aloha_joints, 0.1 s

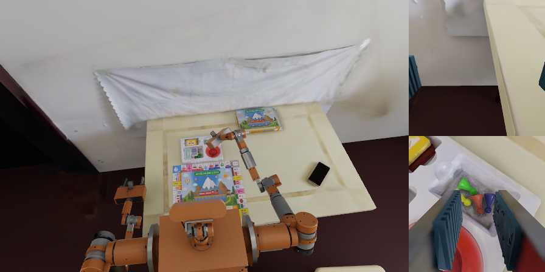R joints 148 -90 -110 -52 26 72 -22, 707 -114 81, 51 30 -80, 59 -80 8, 23. L joints -65 -90 103 -129 21 38 -18, 462 389 74, 92 0 -39, 1 -100 2, 88. Camera -147 -15 1348, 57 -3 -82, -9 -100 -3
[-1.131, -1.567, 1.791, -2.246, 0.366, 0.667, -0.311, 1.00, 2.589, -1.571, -1.919, -0.901, 0.460, 1.261, -0.377, 0.26]

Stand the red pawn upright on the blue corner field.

[-1.135, -1.566, 1.795, -2.250, 0.366, 0.676, -0.310, 1.00, 2.555, -1.657, -1.943, -0.914, 0.181, 1.216, 0.030, 0.23]
